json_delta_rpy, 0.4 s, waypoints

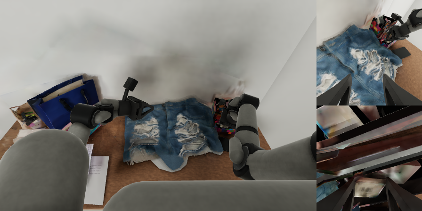R 560 -291 42, 33 -3 -94, -41 -91 -11, 40. L 499 99 240, 46 -79 -41, -74 -60 31, 41. Base. Camera 62 60 687, 70 0 -71, 0 -100 0

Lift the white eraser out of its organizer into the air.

{"right": {"position": {"x": 2.0, "y": 2.7, "z": -0.6}, "rotation": {"roll": 0.5, "pitch": 0.0, "yaw": -2.7}, "grip": 0.42}, "left": {"grip": 0.47}}
